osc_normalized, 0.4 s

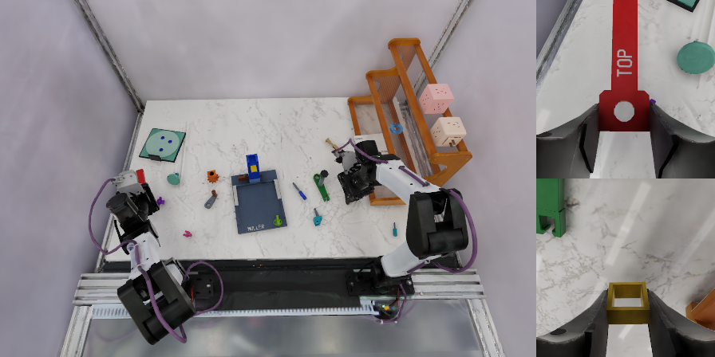R 275 -253 41, 22 17 -96, 44 -90 -6, 31. L 266 441 88, 86 29 -42, 32 -95 2, 41. Camera -167 28 953, 50 0 -87, -1 -100 -1

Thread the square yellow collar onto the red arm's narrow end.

[-0.033, 0.230, 0.069, 0.186, -0.001, -0.080, 1.00, -0.119, -0.228, 0.113, -0.043, -0.062, -0.153, 1.00]
